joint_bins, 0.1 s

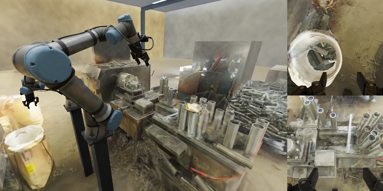R joints -73 -54 -110 -79 84 15, 370 -334 1352, 49 2 -87, 1 -100 -1, 88. L joints 53 -121 -124 -17 87 28, -326 717 847, -7 16 -98, 91 41 0, 64. Camera -240 -1058 1496, 60 71 -37, 76 -64 0

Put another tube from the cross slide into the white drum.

128 128 128 128 128 128 255 122 138 124 122 128 131 186
